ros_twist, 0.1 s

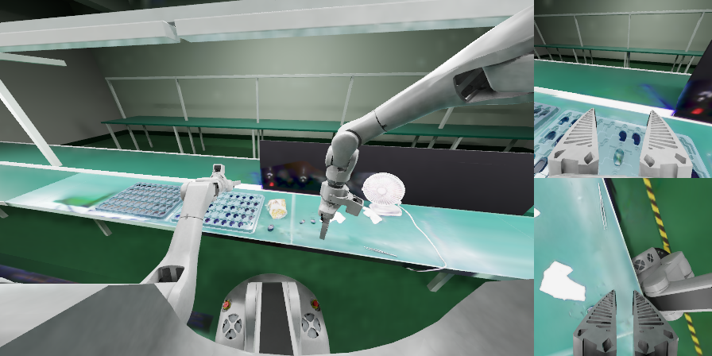R 206 -217 50, -1 -1 -100, -86 52 0, 38. L 512 237 111, 89 0 -46, 1 -100 1, 119. Base. Camera -237 25 570, 87 -1 -50, -1 -100 0

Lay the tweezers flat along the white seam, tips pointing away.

right_twist: {linear: {x: -0.043, y: -0.153, z: -0.004}, angular: {x: -0.02, y: -0.04, z: 0.09}}
right_gripper: {position: 0.038}
left_twist: {linear: {x: 0.000, y: 0.000, z: 0.000}, angular: {x: 0.00, y: 0.00, z: 0.00}}
left_gripper: {position: 0.119}
cmd_vel: {linear: {x: 0.000, y: 0.000}, angular: {z: 0.00}}
